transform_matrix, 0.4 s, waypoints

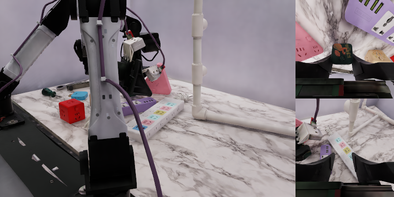R 330 -33 114, 89 -34 -30, -35 -94 2, 59. L 431 156 44, 6 -8 -100, -98 -20 -4, 58. Camera -208 -612 369, 65 68 -34, 73 -69 0
right matrix: 0.286 -0.347 0.893 0.330 -0.085 -0.938 -0.337 -0.033 0.955 0.020 -0.297 0.114; gripper: 0.059
left matrix: 0.194 -0.979 0.056 0.431 -0.977 -0.198 -0.076 0.156 0.085 -0.040 -0.996 0.044; gripper: 0.058

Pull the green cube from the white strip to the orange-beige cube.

right matrix: 0.286 -0.347 0.893 0.330 -0.085 -0.937 -0.338 -0.033 0.955 0.020 -0.297 0.114; gripper: 0.060
left matrix: 0.195 -0.981 0.004 0.418 -0.980 -0.195 -0.032 0.163 0.033 0.003 -0.999 0.042; gripper: 0.017
